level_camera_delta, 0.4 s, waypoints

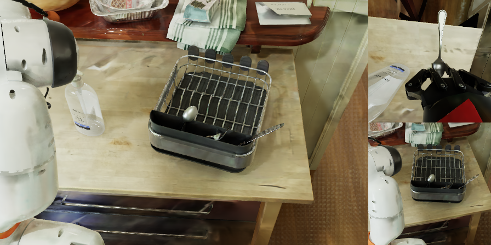R -483 952 759, -1 100 -9, -100 -2 -2, 40. Camera 1050, 0 78 62, 100 0 0

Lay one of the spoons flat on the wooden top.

R482548515499501499461
